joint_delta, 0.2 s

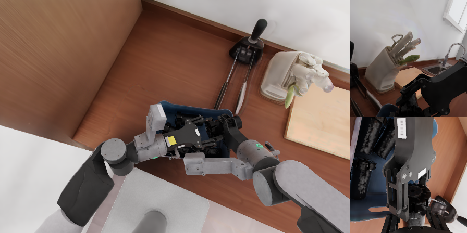R joints 96 55 -113 -121 7 28 32, 423 -78 162, 46 37 -81, 68 43 59, 43. L joints 16 3 17 -114 -9 24 -29, 404 -52 167, 64 -76 -15, -70 -65 30, 55. Camera 249 -5 770, 24 10 -97, 38 -92 0

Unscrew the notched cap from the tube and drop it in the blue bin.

R421582474440430508306457 L520461473487376594536459
